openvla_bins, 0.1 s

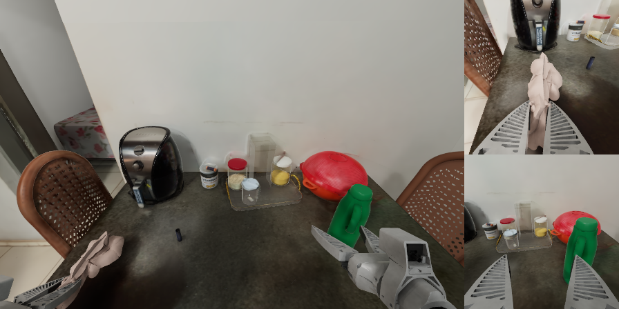R 282 202 498, -2 -14 99, 100 1 2, 119. L -453 360 522, 16 13 98, 98 9 -17, 31. Base. Camera 662, -1 -87 -50

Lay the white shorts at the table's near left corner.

128 128 128 128 128 128 253 127 137 131 128 128 128 0 128 128 128
